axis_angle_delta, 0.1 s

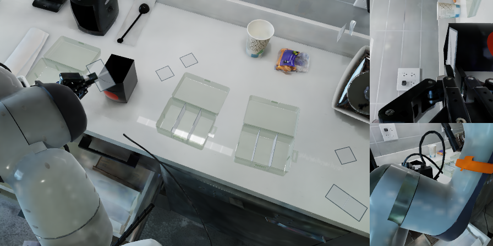R 549 175 122, 57 -82 1, 0 -1 -100, 5. Camera -1 -151 962, 45 4 -89, 9 -100 0

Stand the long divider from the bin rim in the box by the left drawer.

position: -0.2 0.0 0.1; rotation: 0.41 0.59 0.69 0.7; gripper: 0.0
